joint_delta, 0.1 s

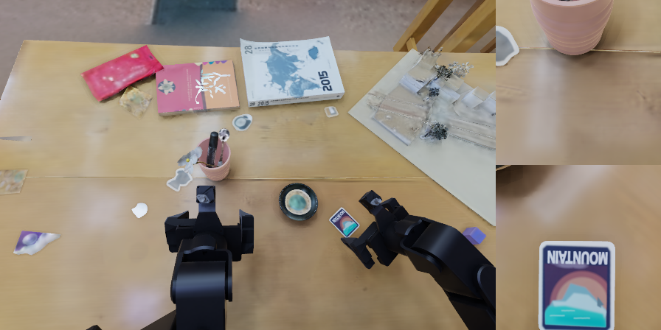R joints -6 28 24 -104 -30 13 72, 360 -168 52, 32 28 -91, 65 -76 -1, 95. L joints 19 -30 -57 117 11 61 -74, 381 151 130, 64 0 -77, 0 -100 0, 99. Camera 303 104 617, 35 -4 -94, -4 -100 3

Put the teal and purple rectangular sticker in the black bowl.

R491493510519505500494496 L499500501500499500500501
